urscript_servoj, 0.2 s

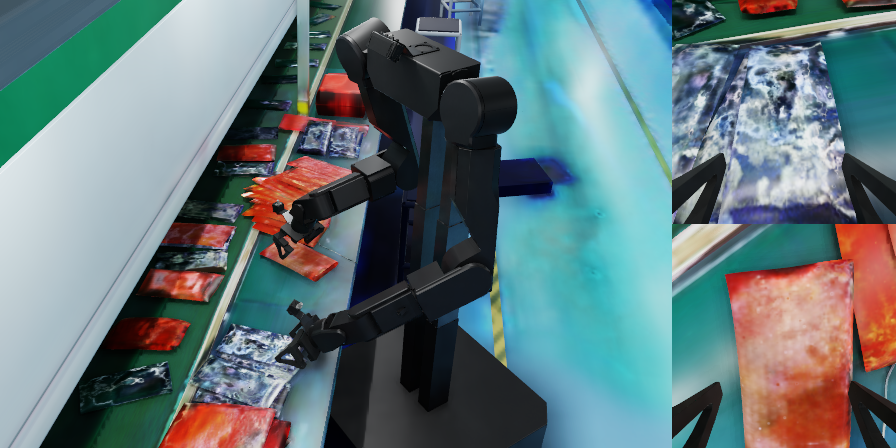R joints 16 -6 -2 -98 -20 -68 47, 300 -272 49, 10 -28 -96, -96 -29 -2, 100. L joints 8 -12 -28 62 -1 -26 -5, 504 48 32, 54 -62 -57, -77 -63 -5, 90. Torso joints 0. Base. Camera 1058 1139 1225, -44 -70 -56, -84 54 0
servoj([0.2861, -0.0970, -0.0303, -1.7142, -0.3453, -1.1948, 0.8182]) # right
rq_move(1) # right
servoj([0.1345, -0.2048, -0.4960, 1.0887, -0.0222, -0.4477, -0.0796]) # left
rq_move(25) # left
set_torso([0.000])
set_base([0.000, 0.000, 0.0000])

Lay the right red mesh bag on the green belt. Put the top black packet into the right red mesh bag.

servoj([0.2861, -0.0903, -0.0239, -1.7141, -0.3514, -1.2007, 0.8160]) # right
rq_move(0) # right
servoj([0.1354, -0.2048, -0.4960, 1.0872, -0.0225, -0.4474, -0.0793]) # left
rq_move(23) # left
set_base([0.000, 0.000, -0.0001])
